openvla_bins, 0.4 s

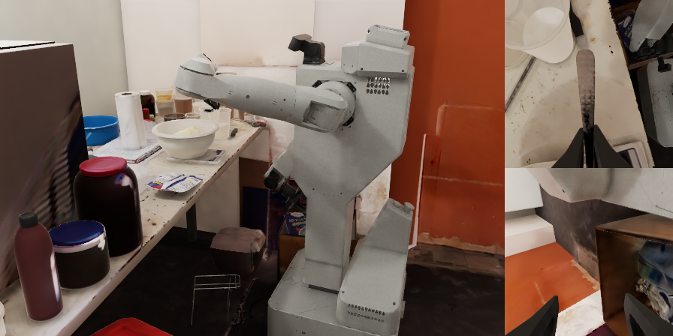R 266 179 2100, 82 57 0, -49 71 50, 54. L -150 -258 1873, 21 64 74, 88 21 -43, 8. Camera 581, 0 -94 -34

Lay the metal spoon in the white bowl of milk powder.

128 128 128 128 128 128 154 97 136 105 130 131 130 0
